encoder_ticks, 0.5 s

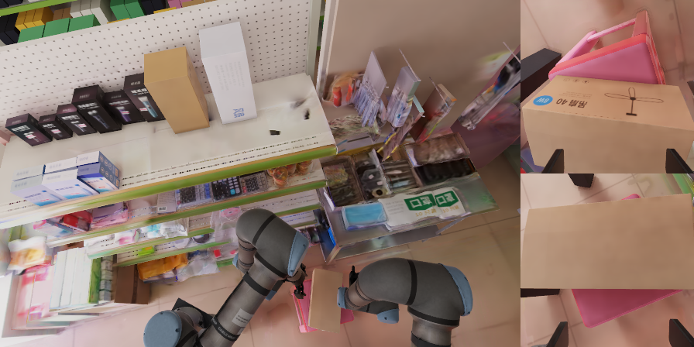R joints -75 -160 -115 -6 107 -92, 417 -244 -641, -24 24 -94, 95 28 -18, 88. L joints -104 -165 -119 16 67 -122, 355 -31 -640, -6 -39 -92, 95 27 -18, 88. Camera 190 -21 868, 37 26 -89, 43 -90 -9
1195,230,740,1982,3263,1007,88,870,170,695,2230,2808,657,88

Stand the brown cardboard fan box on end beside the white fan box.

1189,214,753,1973,3263,1008,88,865,155,713,2218,2803,659,88
